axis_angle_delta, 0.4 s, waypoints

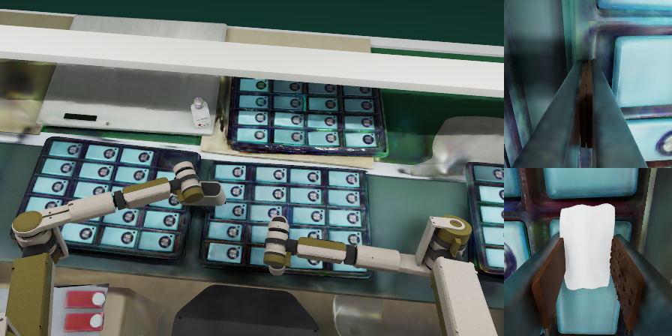R 354 -79 39, 0 -6 -100, -100 -2 0, 30. L 493 159 37, 1 -12 -99, 2 -99 12, 0. Camera 70 -13 1261, 43 3 -90, 9 -100 1

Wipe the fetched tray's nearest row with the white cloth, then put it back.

right position: 0.1 -2.6 0.0; gripper: 2.4
left position: 0.0 0.0 0.0
